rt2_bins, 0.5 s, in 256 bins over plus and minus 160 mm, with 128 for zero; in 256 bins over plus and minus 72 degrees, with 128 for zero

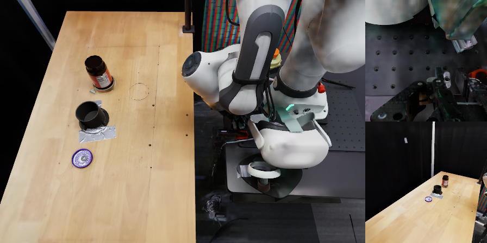R 132 85 17, -57 0 -82, 1 100 0, 24. Camera 320 480 745, 3 -46 -89, -100 -7 0

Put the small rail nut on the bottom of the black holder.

0 128 128 124 128 128 128 184
